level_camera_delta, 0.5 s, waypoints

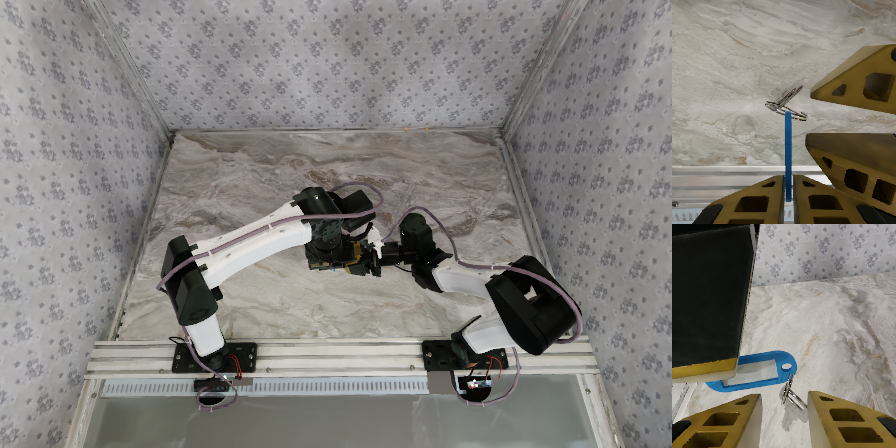R 8 800 376, -98 19 2, 3 8 100, 21. L -14 777 346, 8 100 3, 99 -8 7, 2. Camera 947, -1 86 51, 100 1 0

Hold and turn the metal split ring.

R497498503501503501501 L500500500500500500498
